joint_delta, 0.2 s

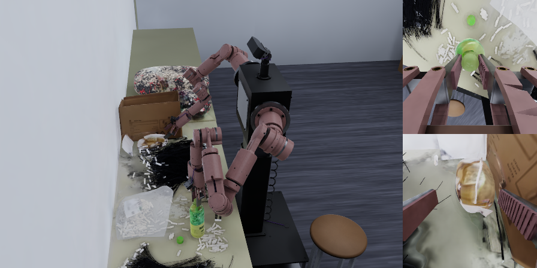R joints -59 65 33 -124 -4 100 77, 425 -274 97, 74 -4 -67, -5 -100 0, 81. L joints -122 -52 120 -142 -70 121 -114, 302 398 205, 1 0 -100, 46 -89 0, 25. Camera 401 1561 1343, -8 -82 -56, -99 10 0

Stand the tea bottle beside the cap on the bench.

R404568382624209435607501 L500500500502501500502525
